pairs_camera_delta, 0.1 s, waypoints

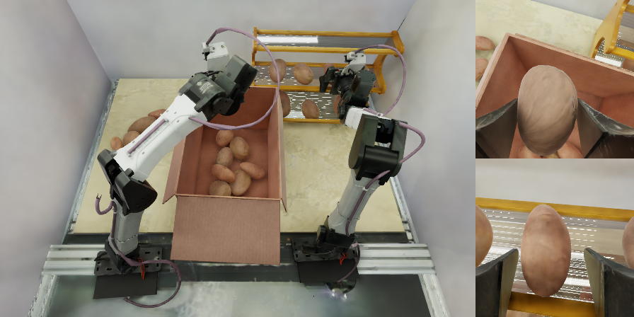R 352 -304 952, -12 -80 58, 99 -9 8, 75. L -52 -187 747, -19 -50 85, 97 -25 7, 62. Camera 859, 1 -48 -88

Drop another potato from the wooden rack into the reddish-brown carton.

R: position x=-4 y=-13 z=+0 rotation rx=+1.9 ry=-0.4 rz=-0.9 grip=-1 | L: position x=+20 y=+47 z=+72 rotation rx=-0.5 ry=-0.8 rz=-1.3 grip=-41
